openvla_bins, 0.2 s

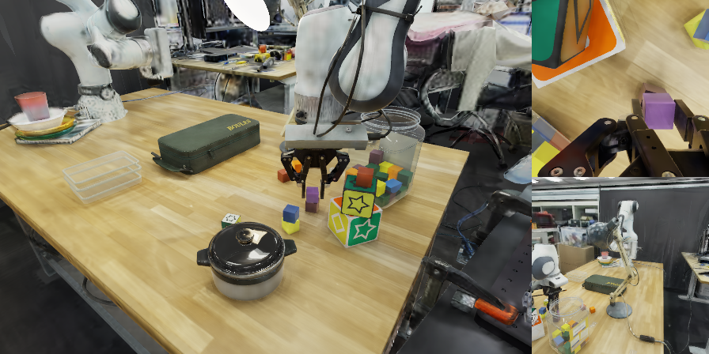R 101 32 668, 3 87 50, -100 -2 9, 34. Camera 405, -3 -87 -49

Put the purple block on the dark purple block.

129 127 127 126 129 129 173
